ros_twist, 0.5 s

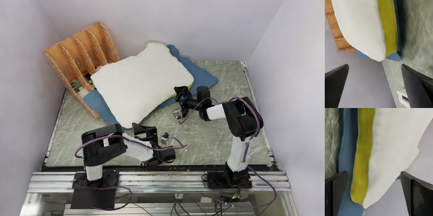R 440 -80 76, 48 78 -40, 22 34 92, 89. L 217 131 85, 92 26 -28, -28 -4 -96, 91. Camera -182 40 963, 52 -3 -85, -1 -100 4

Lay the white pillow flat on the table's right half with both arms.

right_twist: {linear: {x: 0.009, y: 0.013, z: -0.040}, angular: {x: 0.00, y: 0.00, z: 0.01}}
right_gripper: {position: 0.089}
left_twist: {linear: {x: 0.001, y: 0.001, z: 0.003}, angular: {x: 0.01, y: -0.01, z: 0.00}}
left_gripper: {position: 0.091}
